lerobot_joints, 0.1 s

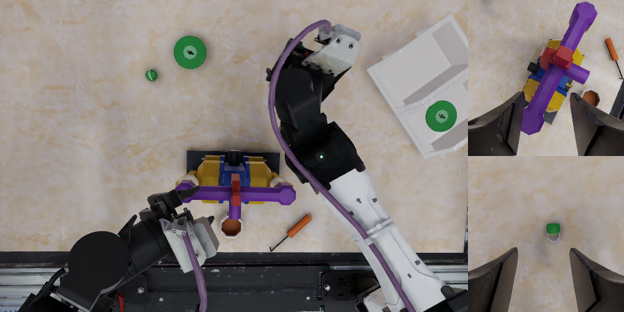R joints 29 116 91 -16 36 34, 509 -120 129, 81 -21 -55, -32 -94 -10, 58. L joints -32 72 71 -35 28 17, 265 61 261, 35 -77 -53, -90 -44 4, 51. Camera 401 23 783, -11 -3 -99, 0 -100 3
{"right_j1.pos": 29.1, "right_j2.pos": 116.0, "right_j3.pos": 90.5, "right_j4.pos": -15.6, "right_j5.pos": 35.9, "right_j6.pos": 33.9, "right_grip.pos": 64, "left_j1.pos": -32.1, "left_j2.pos": 72.2, "left_j3.pos": 70.8, "left_j4.pos": -35.0, "left_j5.pos": 27.8, "left_j6.pos": 16.8, "left_grip.pos": 56}

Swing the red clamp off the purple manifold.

{"right_j1.pos": 28.8, "right_j2.pos": 117.8, "right_j3.pos": 86.9, "right_j4.pos": -7.9, "right_j5.pos": 38.3, "right_j6.pos": 34.3, "right_grip.pos": 64, "left_j1.pos": -33.3, "left_j2.pos": 74.2, "left_j3.pos": 72.7, "left_j4.pos": -35.3, "left_j5.pos": 31.7, "left_j6.pos": 21.3, "left_grip.pos": 55}
